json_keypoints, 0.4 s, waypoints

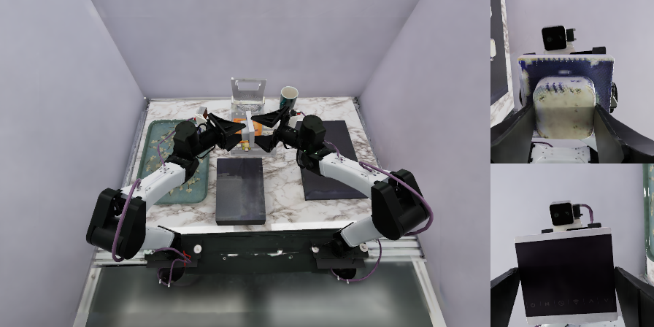R 348 5 281, 57 82 -4, -11 2 -99, 88. L 339 54 281, 61 -79 -1, 2 0 100, 53. Camera -111 45 851, 49 -1 -87, -1 -100 0
{"right": {"points": [280.1, -94.1, 285.6, 354.1, 3.2, 334.4, 342.5, 5.9, 227.1]}, "left": {"points": [265.8, 149.7, 282.5, 339.4, 54.3, 317.1, 338.0, 54.6, 244.6]}}

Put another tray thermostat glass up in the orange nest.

{"right": {"points": [276.8, -91.1, 278.5, 341.4, 10.5, 321.5, 338.7, 11.3, 233.5]}, "left": {"points": [266.0, 149.6, 281.7, 339.1, 53.9, 305.3, 337.7, 54.0, 253.7]}}
